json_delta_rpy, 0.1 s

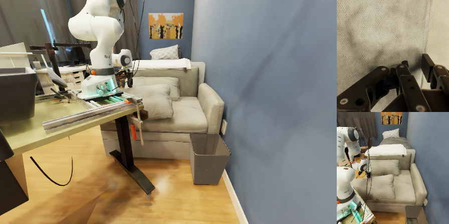R 346 299 681, 7 6 -100, 69 72 9, 26. Camera -335 -829 991, 67 63 -40, 68 -73 0

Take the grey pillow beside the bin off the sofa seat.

{"arm": {"position": {"x": 2.5, "y": 1.4, "z": -7.2}, "rotation": {"roll": -0.6, "pitch": 0.8, "yaw": 0.0}, "grip": 0.00}}
